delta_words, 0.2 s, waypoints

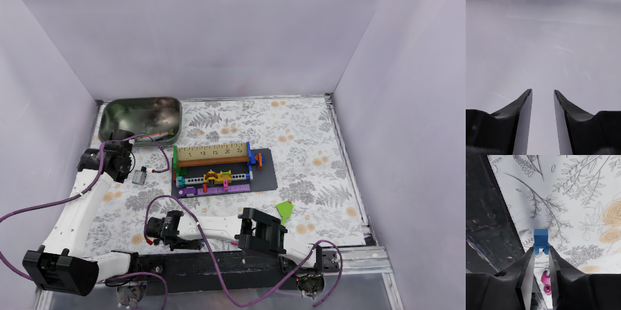R -113 937 158, 3 100 0, 4 0 100, 19. L -428 714 354, -56 76 32, -20 25 -95, 26. Camera 966, 1 88 48, 100 -1 0

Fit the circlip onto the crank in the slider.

R left 3 up 17 tipleft 1 close 19 L right 0 close 1
